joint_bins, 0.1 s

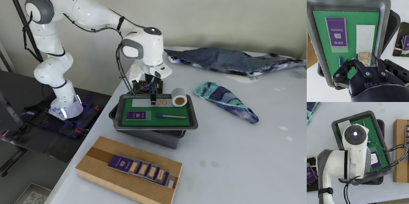R joints 7 5 -8 -115 1 121 -21, 578 -1 146, 0 1 -100, -33 95 1, 53. Camera 805 -671 714, -25 73 -64, 95 32 0

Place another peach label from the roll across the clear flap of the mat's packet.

128 128 128 127 128 129 128 152
